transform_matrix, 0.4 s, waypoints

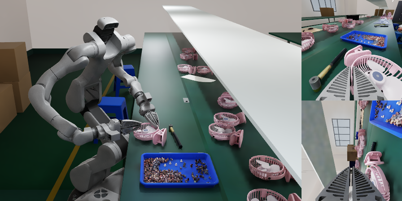R 341 -153 163, 46 89 -1, 0 -2 -100, 5. L 327 52 74, 79 -39 -47, -45 -89 0, 5. Base. Camera 1233 -1354 847, -53 78 -34, 83 56 0
right matrix: 0.886 0.001 0.465 0.341 -0.465 -0.017 0.885 -0.153 0.009 -1.000 -0.015 0.163; gripper: 0.005
left matrix: 0.423 -0.448 0.788 0.327 -0.213 -0.894 -0.394 0.052 0.881 -0.001 -0.473 0.074; gripper: 0.005
base: 0.000 0.000 0.000

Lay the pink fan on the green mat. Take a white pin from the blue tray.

right matrix: 0.885 -0.005 0.466 0.340 -0.466 -0.011 0.885 -0.153 0.001 -1.000 -0.012 0.163; gripper: 0.000
left matrix: 0.420 -0.453 0.786 0.327 -0.217 -0.891 -0.398 0.051 0.881 -0.004 -0.473 0.070; gripper: 0.000
